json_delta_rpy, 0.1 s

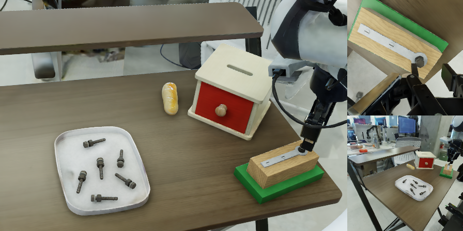R 553 -257 83, -1 -3 -100, 78 -62 1, 40. Camera -97 213 690, 74 -22 -63, -17 -98 15

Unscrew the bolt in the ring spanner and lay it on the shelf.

{"arm": {"position": {"x": -0.1, "y": 0.0, "z": -1.6}, "rotation": {"roll": 0.1, "pitch": 0.0, "yaw": 0.2}}}
